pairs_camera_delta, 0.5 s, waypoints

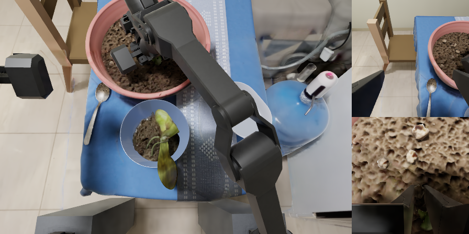R -78 -174 609, -26 -9 96, 85 -49 18, 9. L -282 -96 379, -3 -56 83, 100 0 4, 86. Camera 632, 3 -28 -96

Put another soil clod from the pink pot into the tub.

R: position x=+15 y=+7 z=-53 rotation rx=+0.2 ry=+0.0 rz=+0.2 grip=-9 | L: position x=+0 y=+0 z=+0
